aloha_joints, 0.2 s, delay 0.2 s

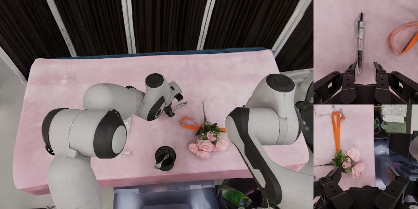R joints 0 -40 -1 -153 0 112 45, 327 -248 293, -3 1 -100, -100 0 3, 85. L joints 8 30 -28 -125 16 160 -16, 544 14 47, 10 -18 -98, -86 -52 1, 31. Camera -13 54 1158, 47 1 -88, 0 -100 -1
[0.144, 0.518, -0.497, -2.187, 0.274, 2.787, -0.285, 0.37, 0.009, -0.692, -0.010, -2.679, 0.001, 1.956, 0.792, 1.00]

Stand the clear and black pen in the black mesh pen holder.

[0.129, 0.564, -0.474, -2.146, 0.291, 2.790, -0.273, 0.37, 0.009, -0.692, -0.010, -2.679, 0.001, 1.956, 0.792, 1.00]
